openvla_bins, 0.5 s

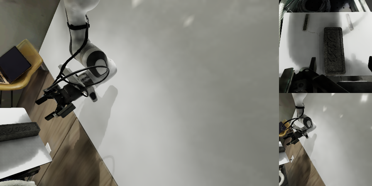R -376 70 515, -73 57 -38, -69 -60 41, 89. Camera 537, 55 -80 -24

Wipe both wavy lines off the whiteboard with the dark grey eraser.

127 129 127 128 128 128 255
